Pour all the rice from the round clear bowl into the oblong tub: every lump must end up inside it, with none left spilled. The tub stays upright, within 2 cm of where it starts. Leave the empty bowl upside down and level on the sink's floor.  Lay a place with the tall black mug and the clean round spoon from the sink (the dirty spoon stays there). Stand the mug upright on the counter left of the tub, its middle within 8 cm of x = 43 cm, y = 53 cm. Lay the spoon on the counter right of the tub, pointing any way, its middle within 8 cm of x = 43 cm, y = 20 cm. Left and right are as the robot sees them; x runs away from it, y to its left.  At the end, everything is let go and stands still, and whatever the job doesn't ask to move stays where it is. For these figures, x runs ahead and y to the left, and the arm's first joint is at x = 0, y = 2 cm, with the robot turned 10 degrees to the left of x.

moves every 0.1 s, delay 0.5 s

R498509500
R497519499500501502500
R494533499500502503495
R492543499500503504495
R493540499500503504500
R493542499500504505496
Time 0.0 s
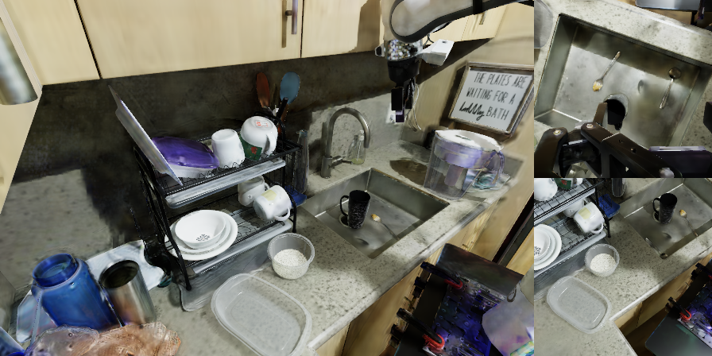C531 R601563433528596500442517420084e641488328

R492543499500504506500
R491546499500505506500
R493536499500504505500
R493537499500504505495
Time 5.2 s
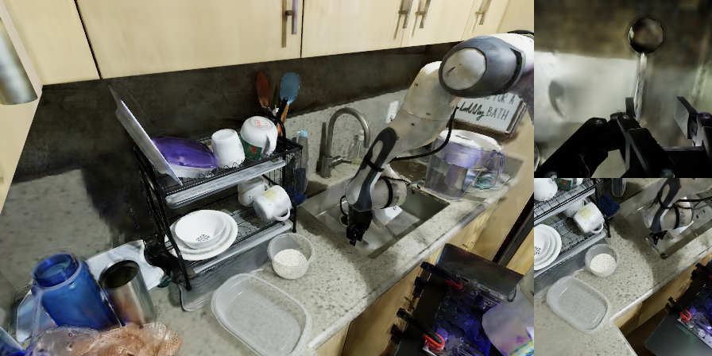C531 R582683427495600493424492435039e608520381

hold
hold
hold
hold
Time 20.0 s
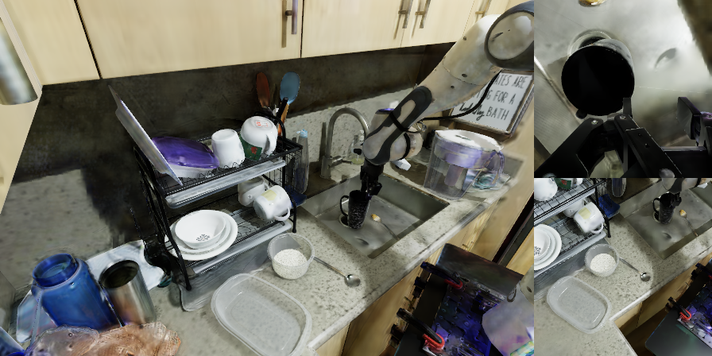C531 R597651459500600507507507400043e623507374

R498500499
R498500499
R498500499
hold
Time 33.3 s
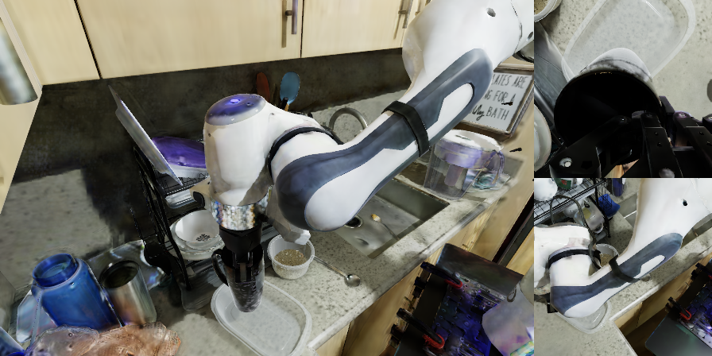C531 R486610330497600506511506401006e599499336

R474514471501500496494
R474522471501500496494
R477527473501500496494
R481528478501500496494
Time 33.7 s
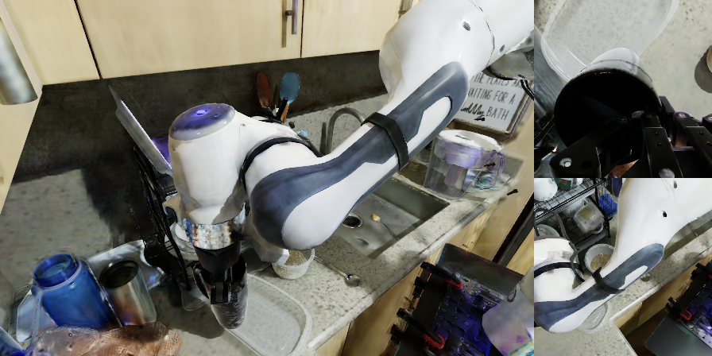C531 R478611322497600505511506401006e591504337

R487527484501500497494
R492524490501500497494
R496519493
R497515494
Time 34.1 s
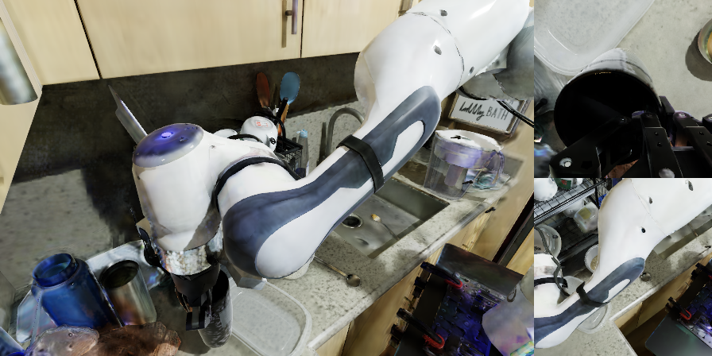C531 R470615314497600505511506401006e583511336

R498511493
R498509493
R499509493
R499509493
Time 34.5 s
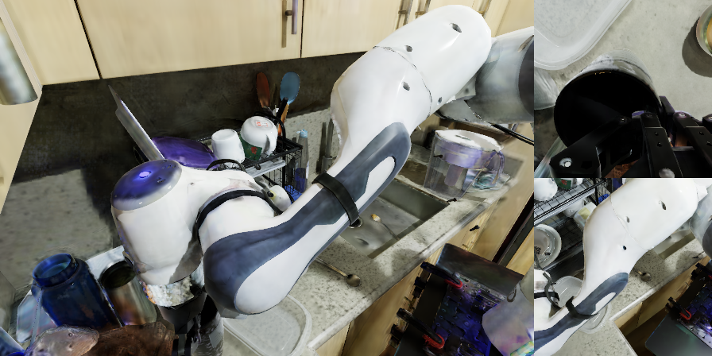C531 R466624310498600505511505401006e576518335

R499508494
R500507494
R500505494
R500503494
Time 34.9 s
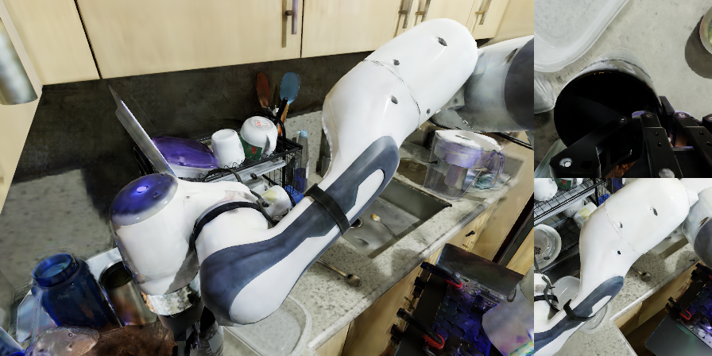C531 R465628310499600505511505401006e574520335

R500501494
R500500494
R501500495
R501500495
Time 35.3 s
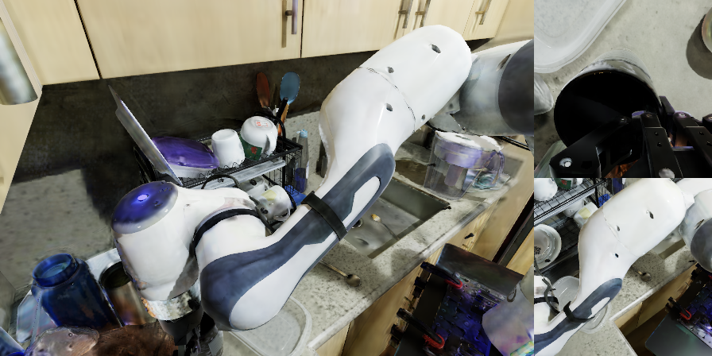C531 R465630310499600505511505401006e573521335

R501500495
R501500496
hold
hold
R502500502
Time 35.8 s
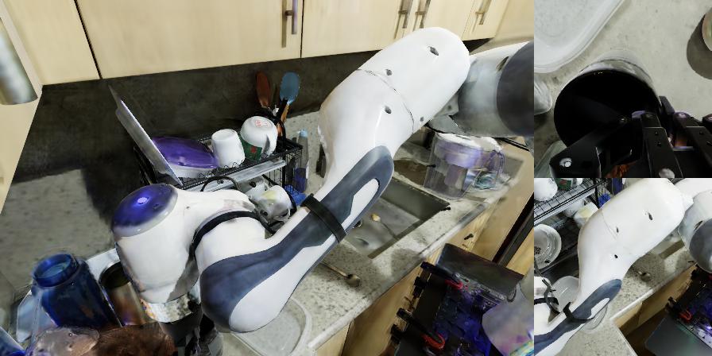C531 R465631309499600506511506401006e573522334

R502500502
R502500501
hold
hold
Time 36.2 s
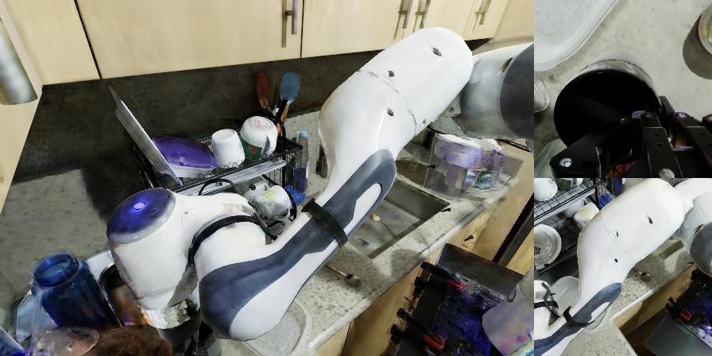C531 R464631308499600506511506401006e573522333

hold
hold
hold
hold
hold
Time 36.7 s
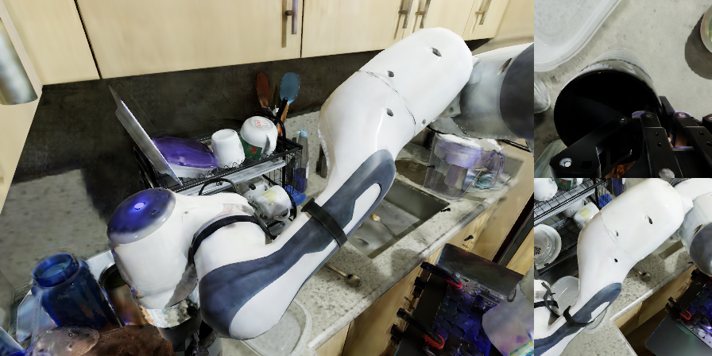C531 R465631308499600506511507401006e573522333

R500499499499500500514
hold
R500499499499500500532
R502501499499500499524
R504503499499500499516
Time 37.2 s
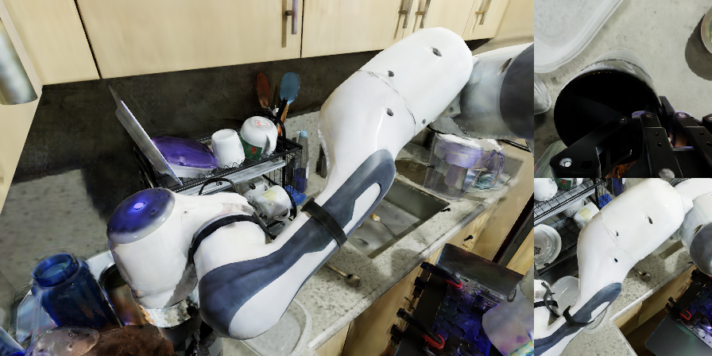C531 R465631309500600507511507401006e573522333

R504503499499500499507
R504495500
R504488500
R509478507499499500500
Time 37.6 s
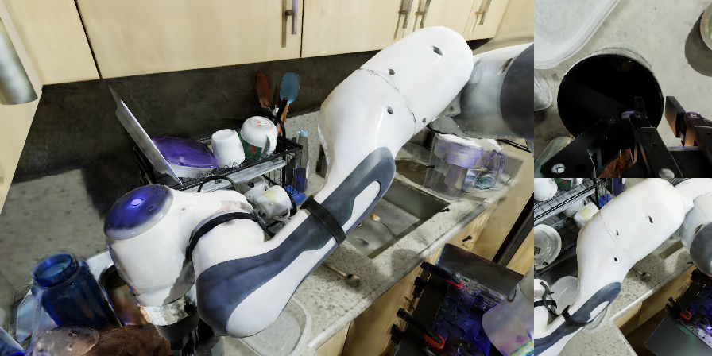C531 R464630309499600507511507401026e573522333

R514469513499498501500
R524468523499497503500
R534471531498496504500
R535478530499496505500
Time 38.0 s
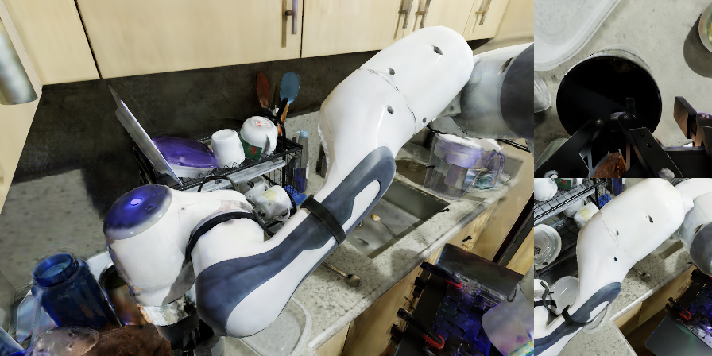C531 R464630308500600506510506401038e574521334

R538487532498495507500
R540494533498495508500
R543499535497494508500
R536500528498496507500
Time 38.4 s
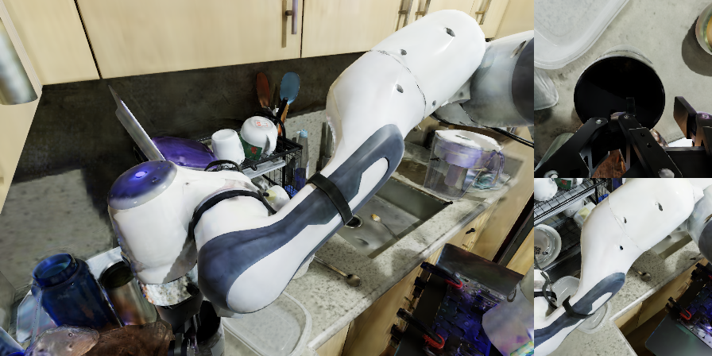C531 R466623311499600504511504401038e577517335

R536499529498496507500
R536498529498495508500
R539497532498494509500
R533497527499496508500
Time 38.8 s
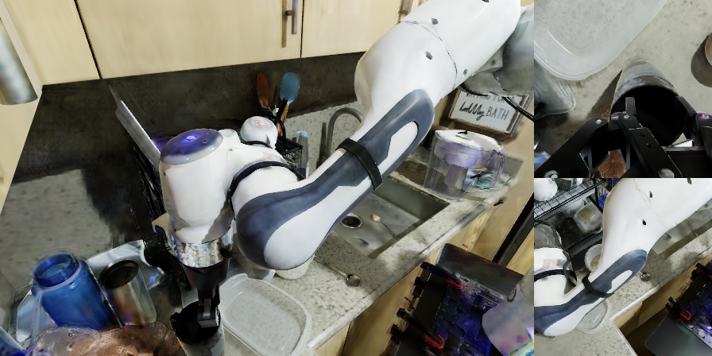C531 R474619320494600500515501401038e587508339

R534497530500496508500
R535497530499496508500
R538497534499495509500
R531497529500496508500
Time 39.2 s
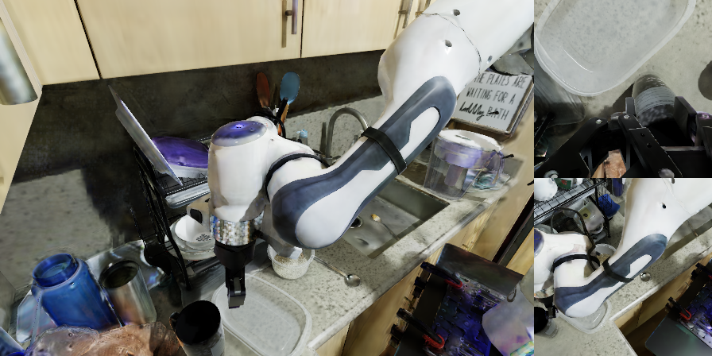C531 R482619329489599496519498402038e596502341

R532497532501496509500
R533498532500496509500
R536498535499495510500
R538501540499494512500
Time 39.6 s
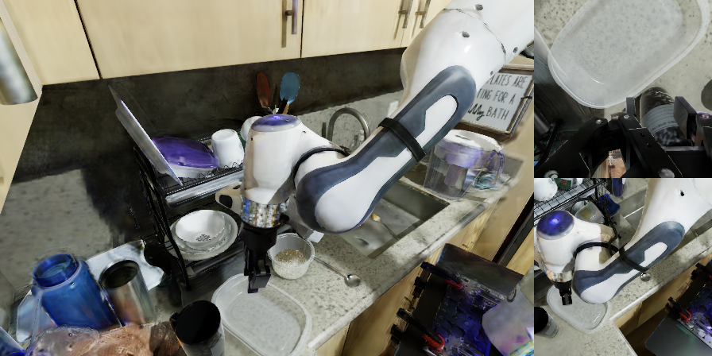C531 R491619337484598491523495403038e604497341

R539504543499493514500
R533504537501494512500
R532508535500492514500
R530511534498490516500
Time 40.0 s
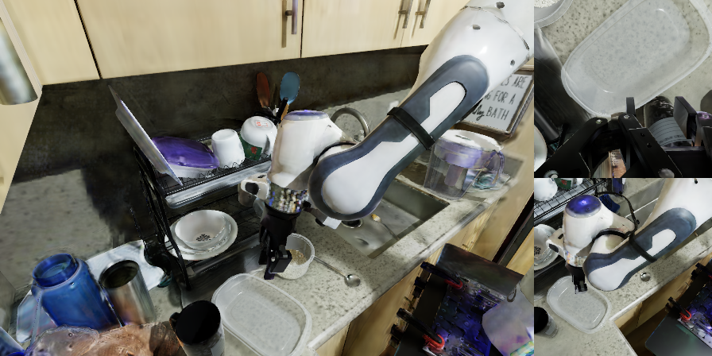C531 R499620345478596485528492404038e610494339

R530516534495488519500
R532519536494487520500
R532521537492487520500
R529523536491487521500
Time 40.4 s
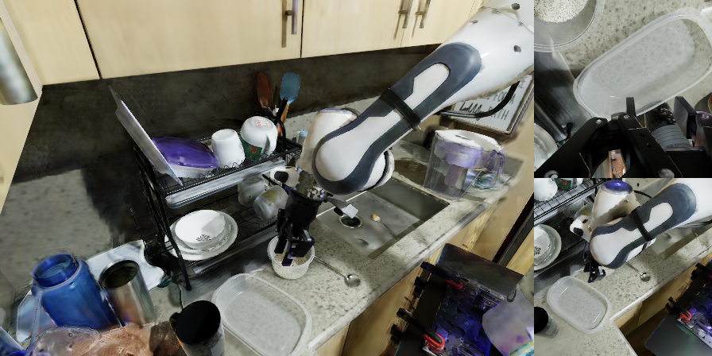C531 R508621354468592477535488407038e616492337

R528525534490486521500
R525525533489486521500
R521524532489487520500
R518523531490489519500
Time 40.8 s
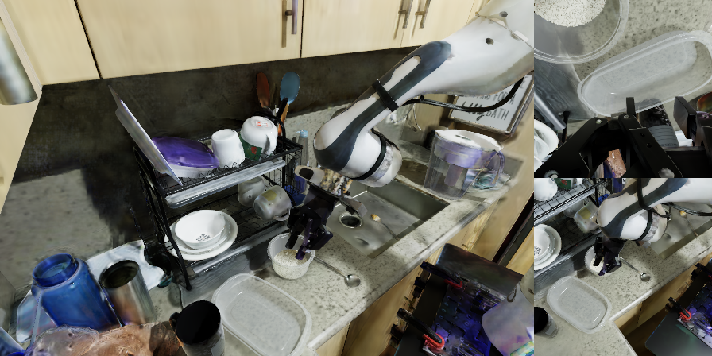C531 R516625362455583466548490413038e618492341

R515522526492490515500
R513520522494491512500
R511517517495492510500
R510515515497493508500
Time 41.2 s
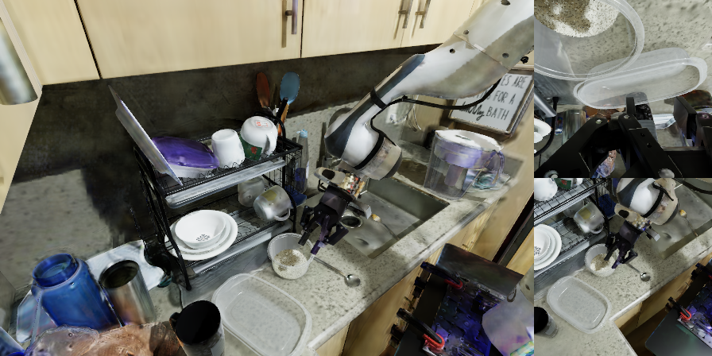C531 R525630370446568450561492422038e619496354

R510513513497494506500
R510512511498495504500
R511512511498495504500
R511512510499495504500e510517521
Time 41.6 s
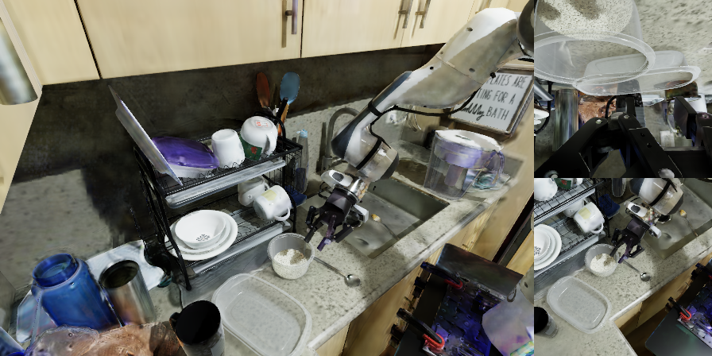C531 R530635377440552439570496428038e622504370

R512512510498495504500
R511511510498496504500
R509509508499497503500
R506508505
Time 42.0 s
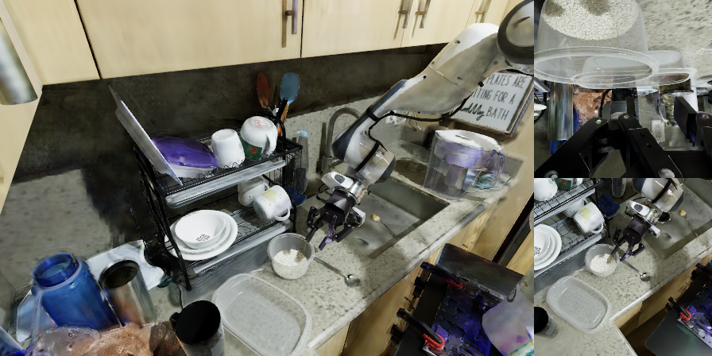C531 R531637379440547435573498431038e623509376

R505507503
R505506502
R505505502
R506506502
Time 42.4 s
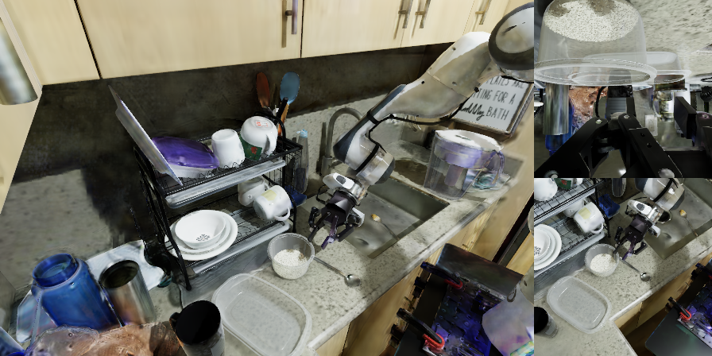C531 R533638381440543432575499434038e625512381

R505505502
R504504502
R502503501
R501502501
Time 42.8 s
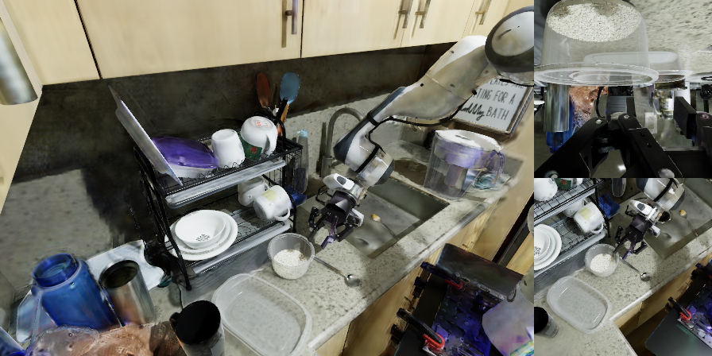C531 R533639382440541432575500434038e626513382

hold
hold
hold
hold
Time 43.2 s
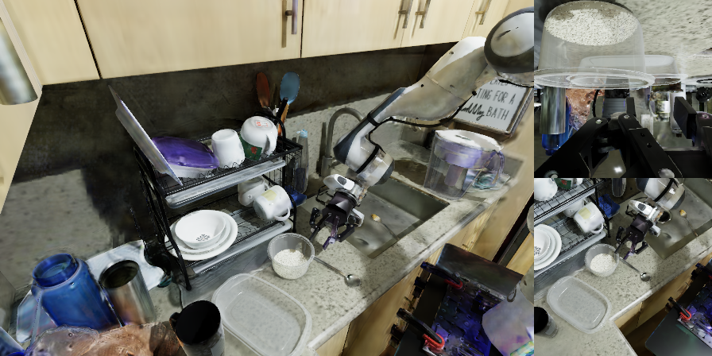C531 R534640382441542431576500435038e626514383

R497503495
R493506491
R488511484
R483516478
R480519475
R478519473e493513510
R481516478e496512509
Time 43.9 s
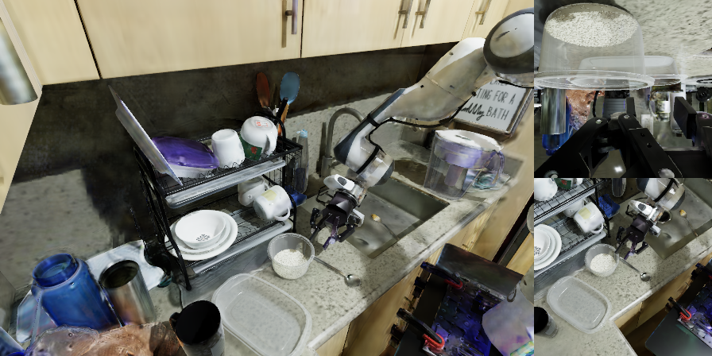C531 R535640382441542431576500435038e626515383

R486513483
R492508490500503499491
R496506495500503499491
R498503497500503499488e507503504
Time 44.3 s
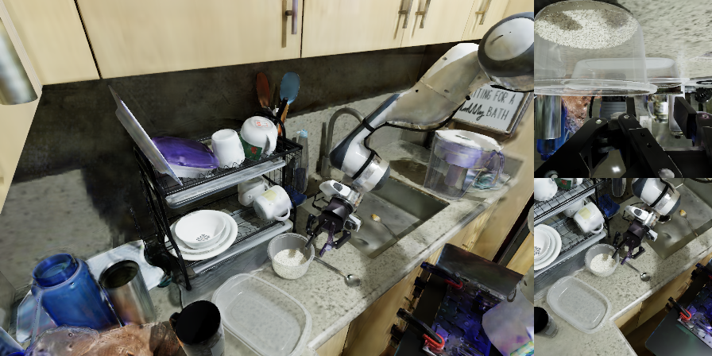C531 R531643377442542430577500436038e625517385

R498502498501503500500e509503504
R499501498
R501502497
R503503496500501498476
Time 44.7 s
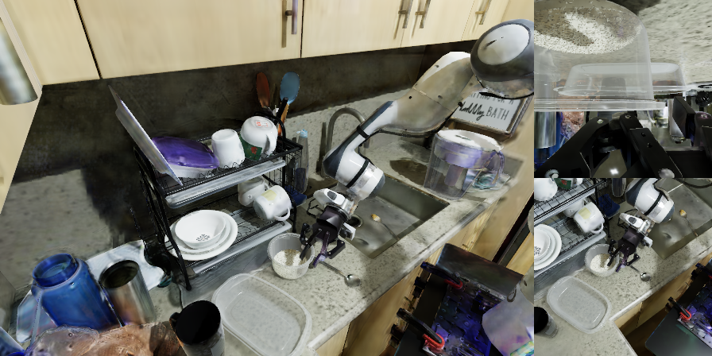C531 R526647372443542429578500437032e623520387

R503503496500501498476
R502501497500501499478e505501502
R501500498500500499487e504501502
R501500499500500499488
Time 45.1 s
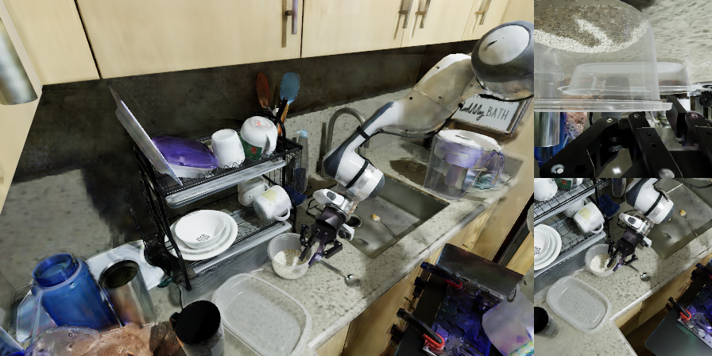C531 R525646373441542431577501436024e625521388

R500500500500500500489
R500500501500500500489
hold
hold
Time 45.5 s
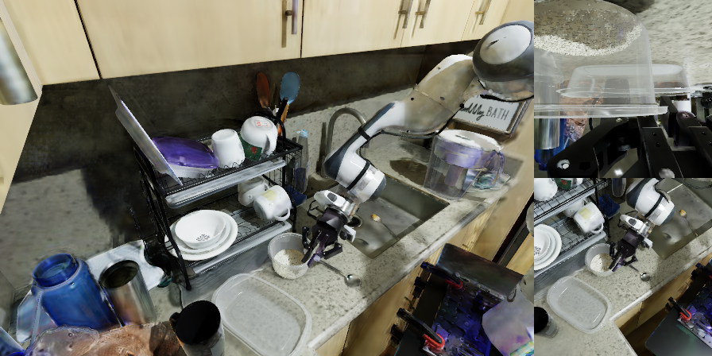C531 R526647372441542431576500435011e626521389

hold
hold
R499492500
R499483500
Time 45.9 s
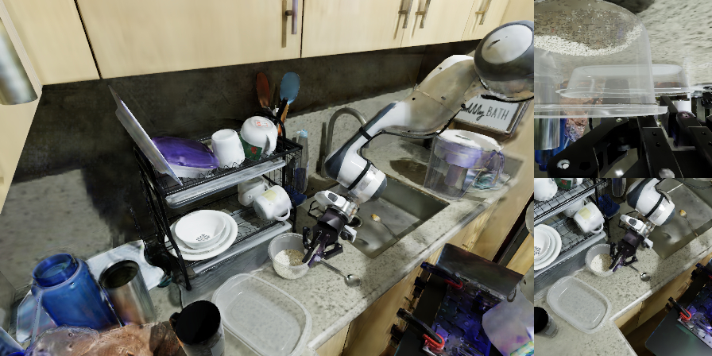C531 R526647371441543431576500435011e626521389

R499470500
R501458500
R504455500
R506455498e509464470
R507466497e506472475
R507477496
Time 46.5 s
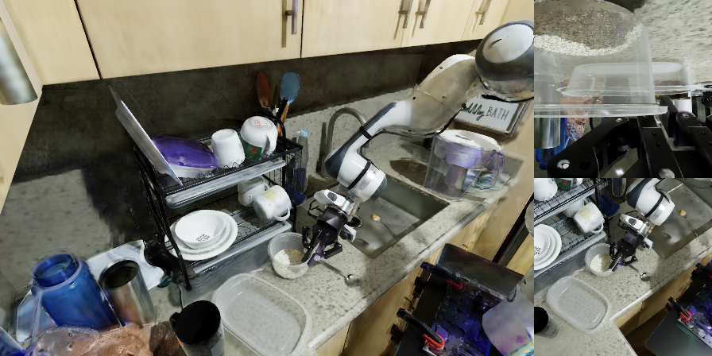C531 R525646372441542431576500435011e627521388

R507486495
R505490495
R504491495
R502492497
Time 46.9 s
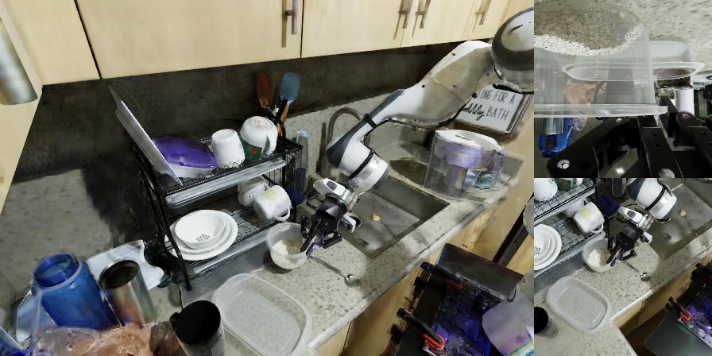C531 R524636373441543432576501435011e629515385

R501493500
R500495501
R500498501
hold
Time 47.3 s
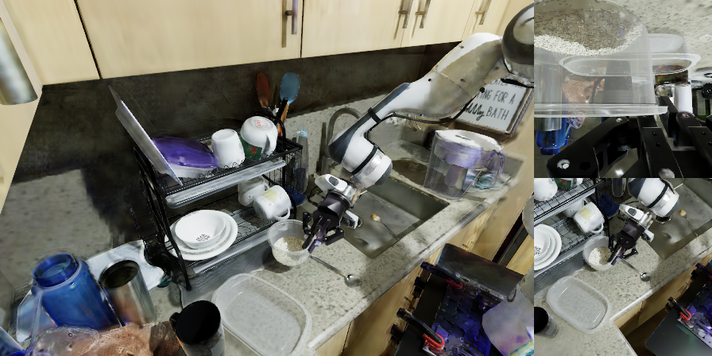C531 R525634372441543432576500435011e630512382

hold
R499502500
R499502500
R499502501
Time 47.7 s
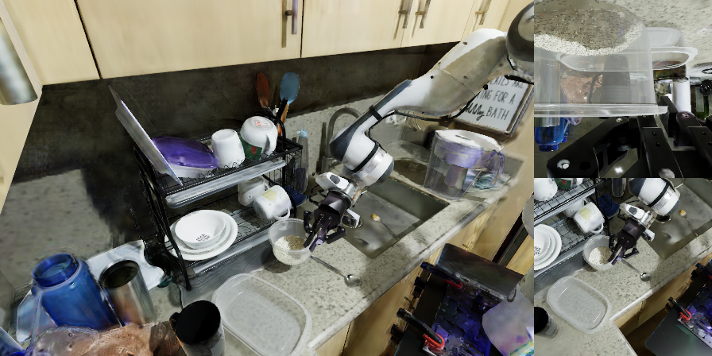C531 R526631371441543431576500435011e630511380

R499502500
R499502500
R498501500
R498501500
R498501499
R496497493496501498490
R494493487493503496490
R491486476486505492490
R489481468482506489490
R488477461479507486490
R488476457478507485490
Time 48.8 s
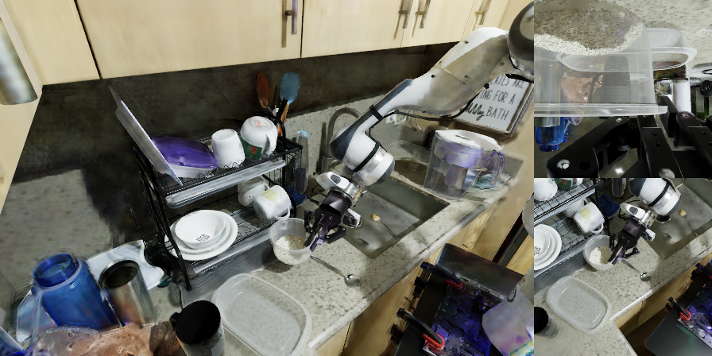C531 R526631371441543431576500435011e630510380

R493482468484505488490
R495483467484504487490
R495483466483504485490
R493482460480504483490
